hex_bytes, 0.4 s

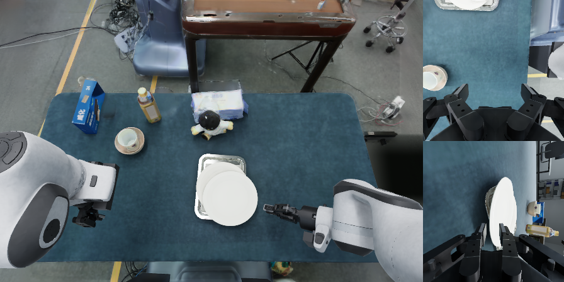R 209 825 93, -80 54 26, -49 -84 23, 23. L -278 598 97, -1 100 -1, -3 -1 -100, 85. Camera 905, 0 92 40, 100 0 0

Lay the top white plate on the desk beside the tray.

7FE7F481A7FF7D6841BB3800800800800800800001
